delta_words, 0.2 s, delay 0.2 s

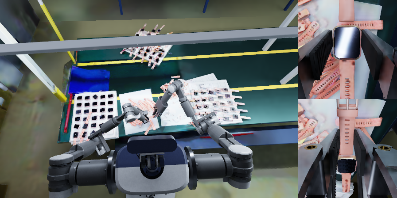R 39 1209 520, -30 94 -13, 38 -1 -93, 17. L -22 1211 494, 33 93 15, 38 2 -92, 35. Camera 1314, 0 88 48, 100 0 0

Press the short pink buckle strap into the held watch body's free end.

R left 10 down 1 near 4 tipaway 0 close 17 L right 2 away 1 close 35
